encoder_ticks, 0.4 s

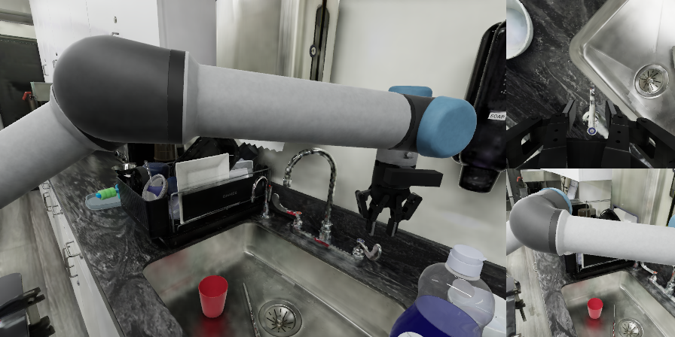R joints -210 -32 37 -95 -90 105, 805 -308 153, 0 0 -100, -71 71 0, 36. Camera 244 -462 434, 67 69 -29, 72 -69 4
-341,1683,2466,973,1026,3245,36

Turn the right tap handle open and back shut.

-344,1693,2537,892,1026,3240,36
